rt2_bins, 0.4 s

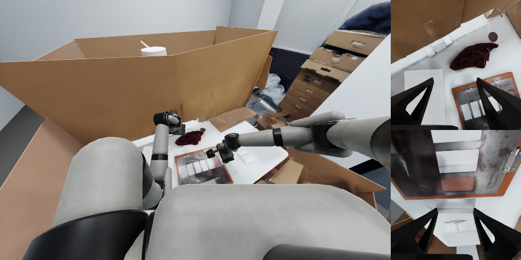R 419 -116 69, 3 -11 -99, 97 23 0, 73. L 538 191 179, 48 1 -87, 0 -100 -1, 89. Base. Camera 65 60 693, 69 1 -72, 0 -100 -1

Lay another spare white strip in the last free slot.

0 131 137 117 126 126 137 58 128 128 128 128 128 128 3 128 128 128
